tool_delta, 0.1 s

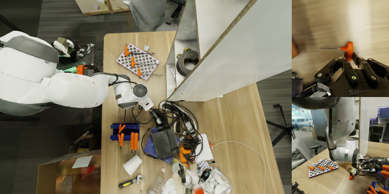R -25 928 160, 0 100 0, 14 1 99, 19. Camera 947, 0 98 21, 100 0 0

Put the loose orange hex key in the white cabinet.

R480533460489487506481
